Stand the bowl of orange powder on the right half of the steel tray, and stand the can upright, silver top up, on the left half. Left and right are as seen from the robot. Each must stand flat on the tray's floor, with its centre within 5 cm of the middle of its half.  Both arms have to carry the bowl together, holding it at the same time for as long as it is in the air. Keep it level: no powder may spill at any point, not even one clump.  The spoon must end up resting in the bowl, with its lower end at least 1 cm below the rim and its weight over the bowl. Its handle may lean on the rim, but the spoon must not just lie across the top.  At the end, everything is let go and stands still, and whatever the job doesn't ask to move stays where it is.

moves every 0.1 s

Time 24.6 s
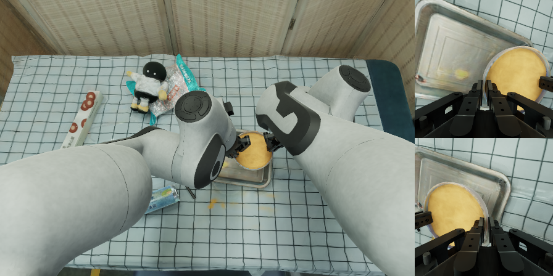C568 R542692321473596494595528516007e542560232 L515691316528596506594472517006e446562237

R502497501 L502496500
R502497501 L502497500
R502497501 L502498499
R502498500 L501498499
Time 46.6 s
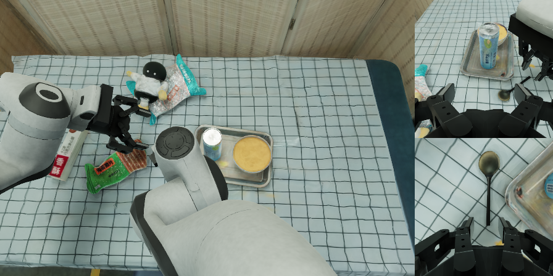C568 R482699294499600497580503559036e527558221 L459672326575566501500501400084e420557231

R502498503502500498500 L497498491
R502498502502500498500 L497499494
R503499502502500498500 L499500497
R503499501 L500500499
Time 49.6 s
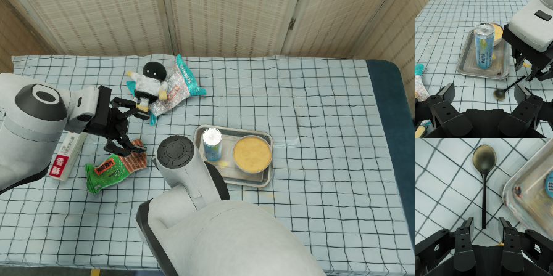C568 R484705294501600501580499559036e525560223 L458672323575567500500500400084e420556230

R495520503
R494518504
R494517504
R494515504
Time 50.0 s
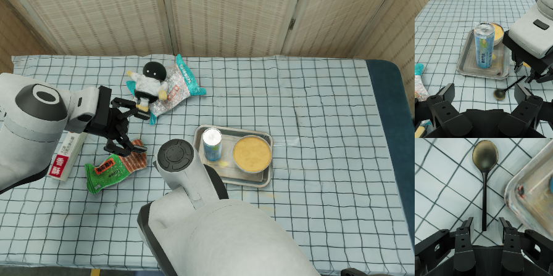C568 R484707293502600501580498560036e523562224 L458672323575567500500500400084e420556230

R494514505
R494514505
R494513505
R494513505
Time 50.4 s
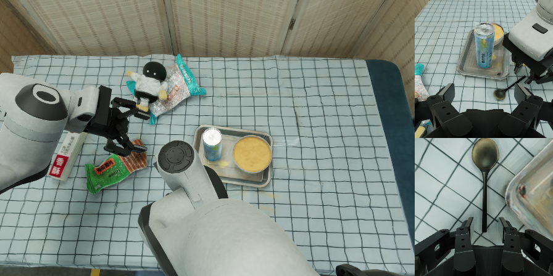C568 R484709293502600501580498560036e523562225 L458672324575567500500500400084e420556230

R494512505
R494511506
R494510506
R494509506
R493509506
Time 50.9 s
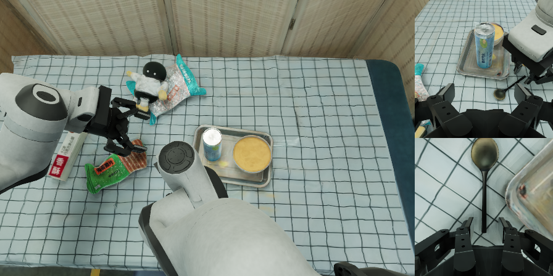C568 R484710293502600501581498559036e522563225 L458672324575567500500500400084e420556230

R493509505
R494508505
R497506504
R499504503
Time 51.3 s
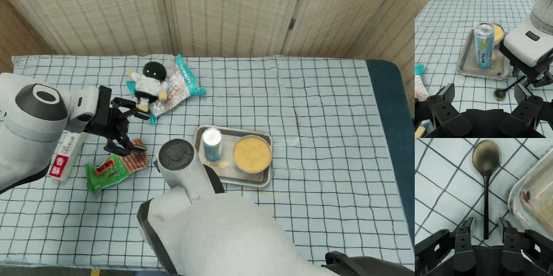C568 R482712294500600500581500559036e522564227 L458672324575567500500500400084e420556230

hold
hold
hold
hold
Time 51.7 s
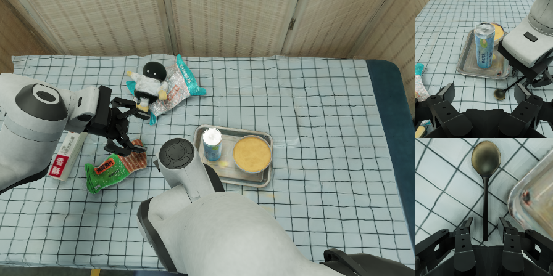C568 R482712295500600499581500559036e522565228 L458672324575567500500500400084e420556230

R500499499500500500464
R500499499500500500464
R499499499500500500466
R497500496500499499476
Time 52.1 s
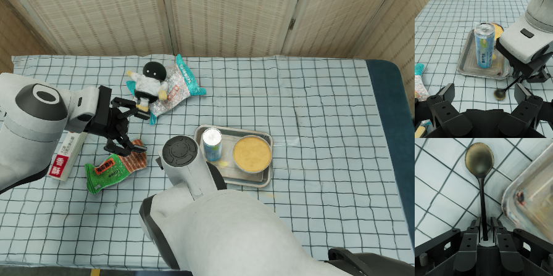C568 R483712296500600500581500559011e522564228 L458672324575567500500500400084e420556230

R494500494500499499485
R496500495500499499494
R498500496500500499494
R500500498500501499494
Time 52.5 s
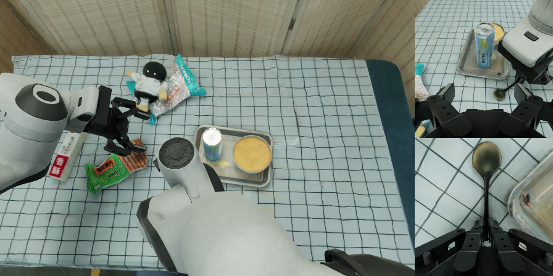C568 R482712295500600500580500560006e522564228 L458672324575567500500500400084e420556230

R501498498
R501495498
R501482498
R502469499
R504450500499501499494
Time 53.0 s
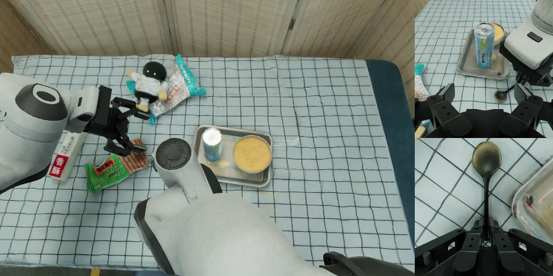C568 R480711294499600500580500560006e521564227 L458672324575567500500500400084e420556230

R508435499
R511425499497501496494
R513421497495501494494
R515422496494501493494
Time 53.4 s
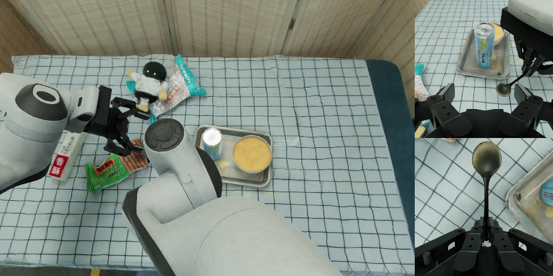C568 R479695295500600497579502561006e528558220 L458672324575567500500500400084e420556230

R516424497493500493494
R530431500493500492494
R543436503494500492494
R566451508494500492494
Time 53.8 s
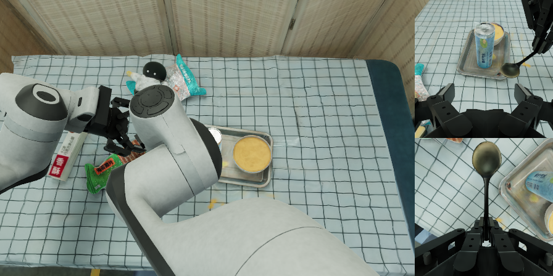C568 R481675295505599490579502562006e535553214 L458672324575567500500500400084e420556230

R583463512493500492494
R596477513493499492494
R600485513492499492494
R600490512492498492494
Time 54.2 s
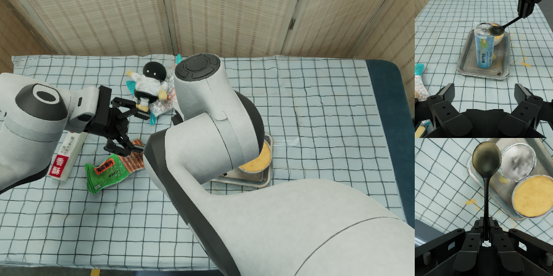C568 R507668301512598483579501562006e541552214 L458672324575567500500500400084e420556230

R597491511492498492494
R589495510492498493494
R582501510492498493494
R563515507492498492494
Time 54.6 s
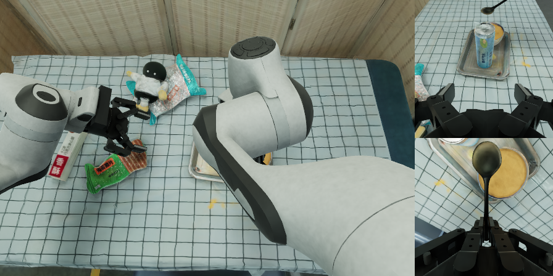C568 R530669306516596478578501563006e544552216 L458672324575567500500500400084e420556230

R546528504491498492494
R528535501492498492494
R518538501494498493494
R514528503496498494494
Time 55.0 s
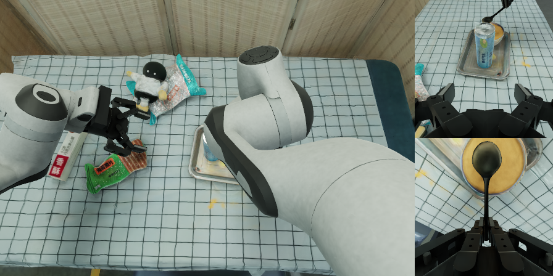C568 R537678306521594471578502563006e542555223 L458672324575567500500500400084e420556230

R512517504499498496494
R511505505500499497494
R511497504
R511493504
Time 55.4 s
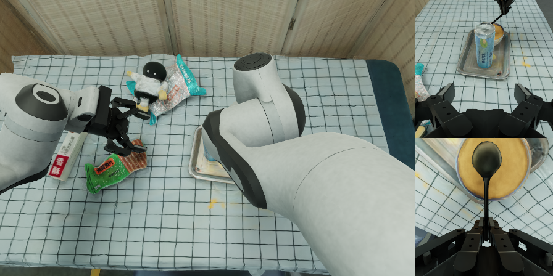C568 R537684306523592470577502564006e539558227 L458672324575567500500500400084e420556230

R511493503
R511494502
R511494501
R511495500
